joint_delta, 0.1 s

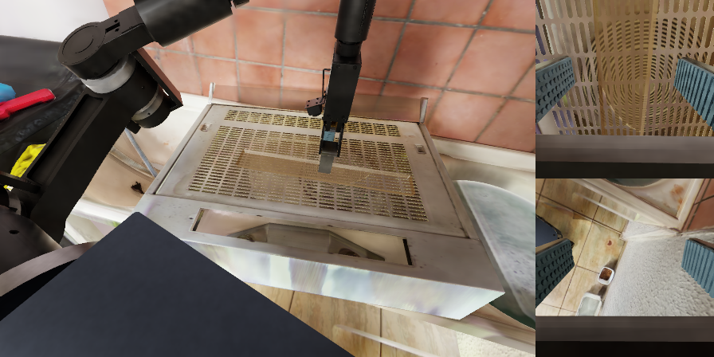R joints 52 -1 -107 101 123 -19, 355 -499 259, 30 -1 -95, 60 -77 20, 84. L joints -26 84 -47 71 -109 26, 501 142 177, -1 -2 -100, 94 34 -2, 80. Torso joints 162. Base. Head 32 47. Camera 100 31 528, 58 37 -72, 54 -84 0

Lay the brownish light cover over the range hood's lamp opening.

L503498495501503499504
